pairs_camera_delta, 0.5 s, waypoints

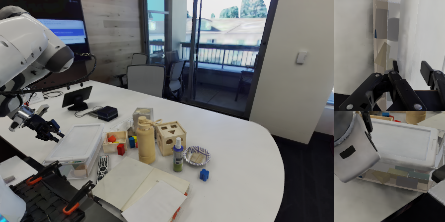R -578 145 911, 67 64 37, 74 -64 -23, 40. Camera 653, -1 -90 -44

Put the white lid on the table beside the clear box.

position x=+8 y=+15 z=+7 rotation rx=-0.2 ry=-0.6 rz=+2.0 grip=-1
